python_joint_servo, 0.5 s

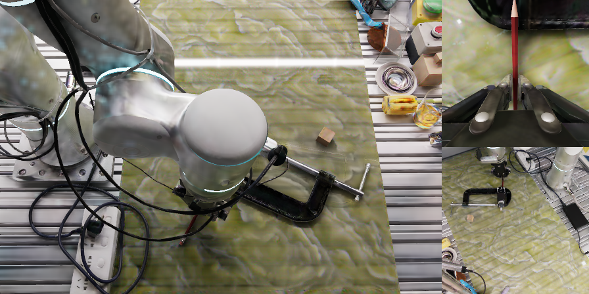R joints -28 -19 14 145 -17 67 -62, 314 -175 21, -11 0 -99, 88 -46 -10, 7. Camera 358 -358 835, 0 37 -93, 100 0 0
arm.servo_j([-0.496, -0.339, 0.245, 2.534, -0.294, 1.166, -1.082])
arm.gripper.move(0.007)

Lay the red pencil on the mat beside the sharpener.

arm.servo_j([-0.508, -0.205, 0.309, 2.513, -0.231, 1.013, -1.100])
arm.gripper.move(0.000)
